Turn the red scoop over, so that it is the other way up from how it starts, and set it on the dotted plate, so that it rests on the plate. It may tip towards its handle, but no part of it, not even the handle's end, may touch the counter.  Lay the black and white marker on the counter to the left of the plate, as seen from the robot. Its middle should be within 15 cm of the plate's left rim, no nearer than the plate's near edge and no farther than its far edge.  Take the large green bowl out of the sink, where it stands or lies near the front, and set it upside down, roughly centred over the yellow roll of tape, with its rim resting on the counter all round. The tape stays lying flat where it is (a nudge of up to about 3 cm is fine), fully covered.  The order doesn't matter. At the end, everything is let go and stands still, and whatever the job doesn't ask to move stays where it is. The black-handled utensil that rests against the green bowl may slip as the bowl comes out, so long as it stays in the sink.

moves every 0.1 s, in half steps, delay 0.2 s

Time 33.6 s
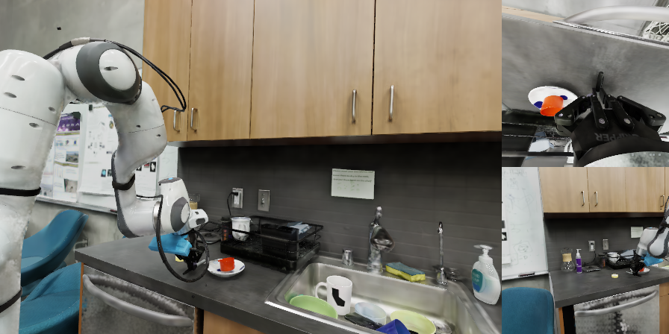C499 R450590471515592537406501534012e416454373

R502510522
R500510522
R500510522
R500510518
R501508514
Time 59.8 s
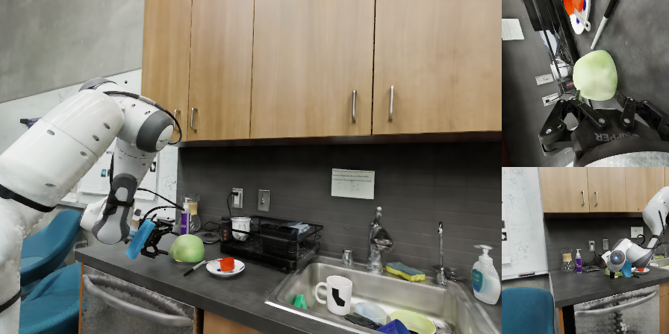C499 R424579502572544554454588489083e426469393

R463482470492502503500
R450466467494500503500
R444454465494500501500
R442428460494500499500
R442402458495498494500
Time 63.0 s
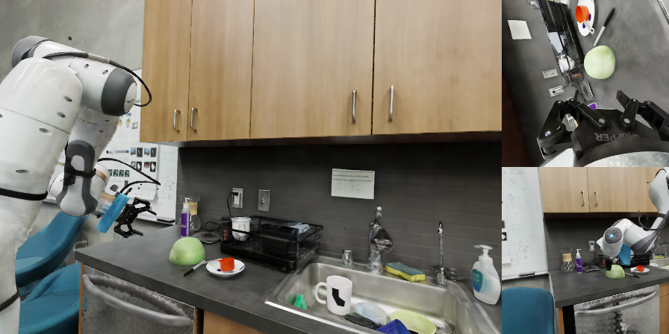C499 R403558493570549552451586486085e409454378

R500498504
R500498504
hold
hold
hold
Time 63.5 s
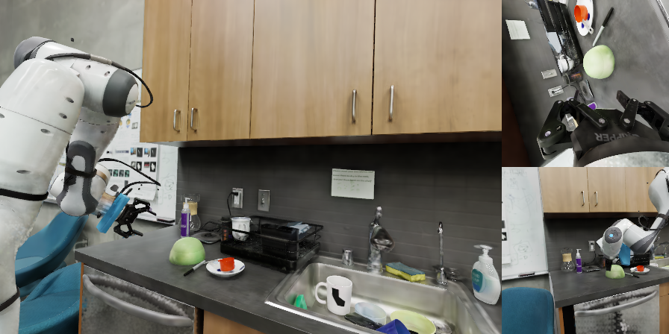C499 R403558494570550552450585486085e410454378

hold
R508502503496500504500
R517504504493500511500
R537512510480500526500
R554518515472500539500
R568518521465500548500
R575518525461500554500
R569522527460498558500
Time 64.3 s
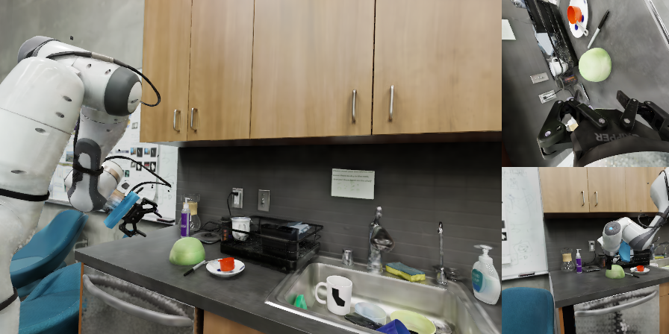C499 R409560495563563545439576478085e414455376

R563528528460496562500
R557532528460496566500
R555536531458496566500
R557540528458496564500
R553542529458496562500
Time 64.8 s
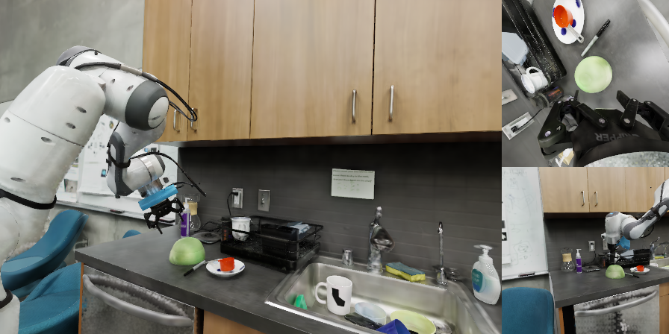C499 R426563499533592522416540463085e432463376

R539552528465496552500
R527560529472498541500
R509562525480498526500
R498558518487498515500
R487540511493498507500
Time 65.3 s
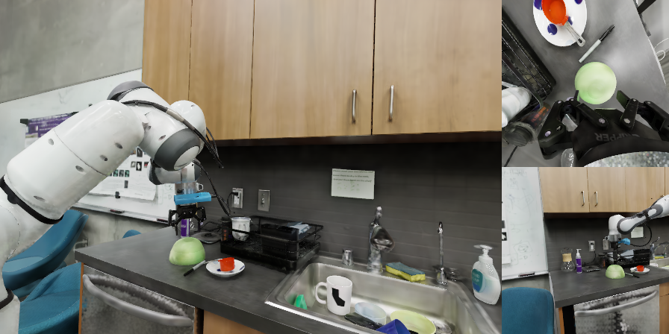C499 R438572502503600504410504458085e447478382

R482524504494498503500
R480508496
R477500492
R475496488
R470496485
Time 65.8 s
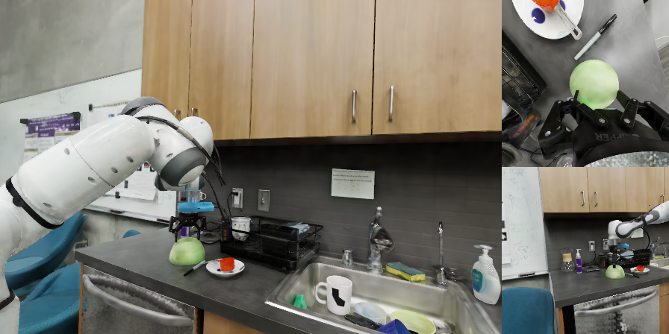C499 R435578503498600501410499456085e450484386

R472496483497502494500
R476498482497502494500
R484498483497504494500
R488496485497504494500
R492496485497506494500
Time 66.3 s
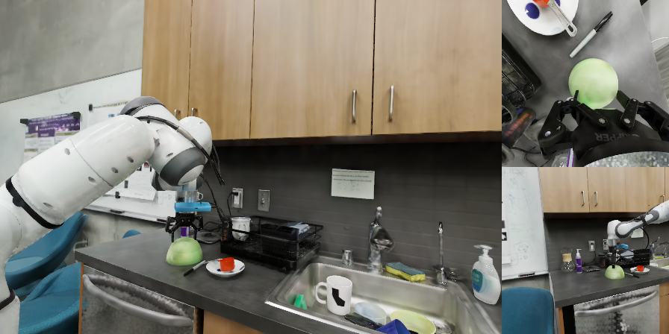C499 R432578503497600501411498455085e450484386

R493496487497506494500
R493496487497504494500
R495496486497504494500
R499498492499502494500
R504498496
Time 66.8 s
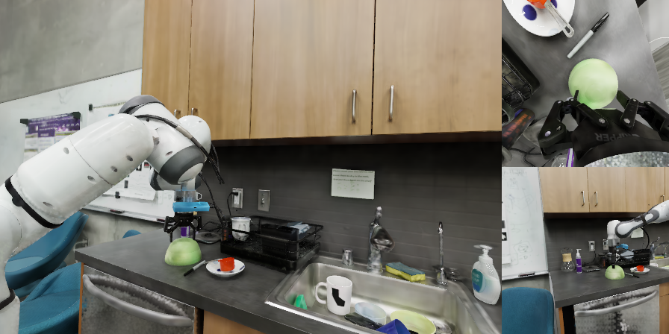C499 R431578502498600500410498456085e449483386

R506500501
R504500504
R503500506
R501502506
R498502504
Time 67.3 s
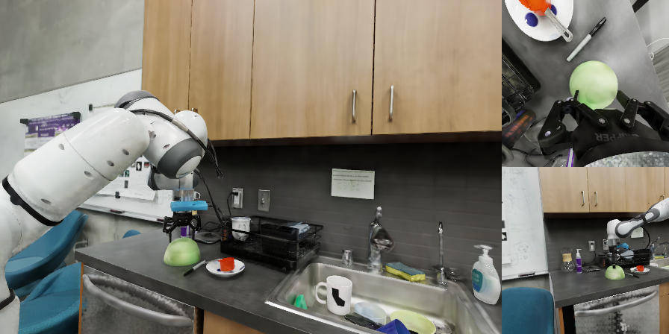C499 R431577500501600500410501457085e448481385

R498500504
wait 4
R500490502
R500480502
R498452498
R495424492
R494396480
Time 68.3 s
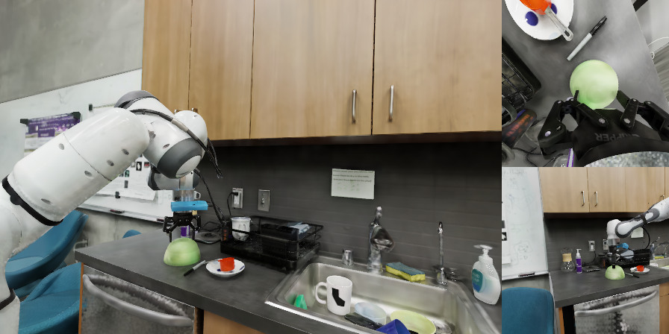C499 R431577501500600501410500457085e447480385

R494378464
R498392458496498498500
R502414458494496497500
R506452463494496497500
R507480469494496499500
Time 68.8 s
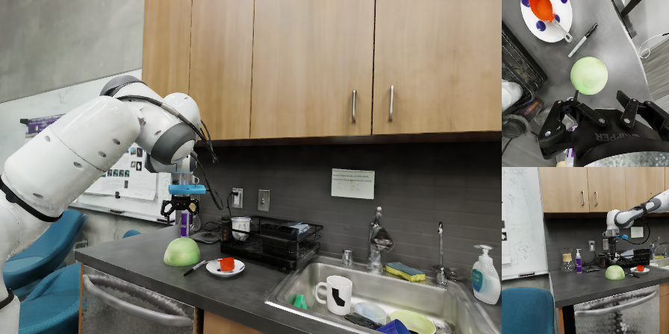C499 R428557500499600503409500458085e443473381

R508494475494496501500
R506500475494496501500
R506500477
R506500477
R504498481
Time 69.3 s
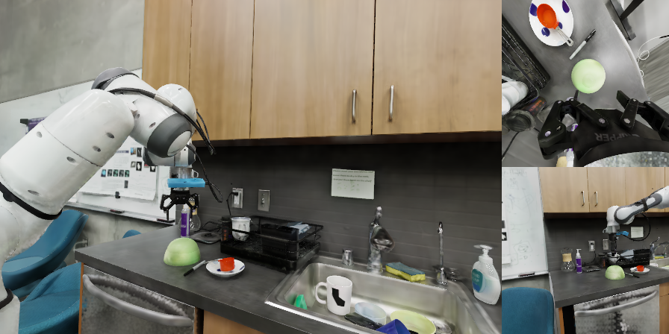C499 R428555499500600502409501458085e441471379

R503498488
R499498494
hold
hold
hold
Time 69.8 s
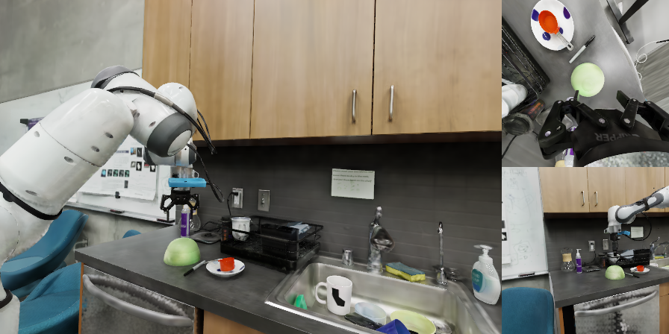C499 R429555496500600500410500457085e442470378

hold
hold
hold
hold
hold
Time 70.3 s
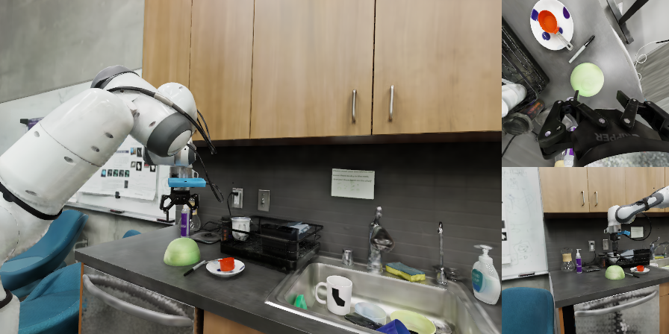C499 R429555496500600500410500456085e442470378

hold
hold
hold
hold
hold
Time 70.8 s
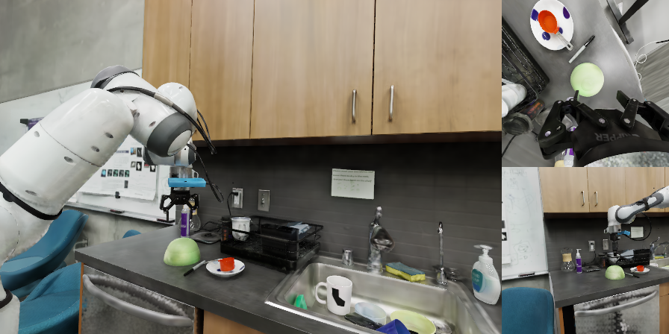C499 R429555496500600500410500456085e442470378

hold
hold
hold
hold
hold
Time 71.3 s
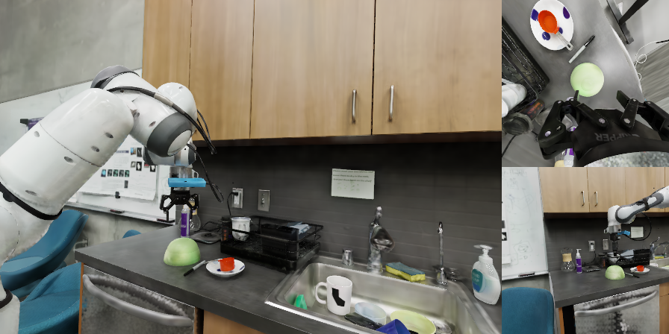C499 R429555496500600500410500456085e442470378

done
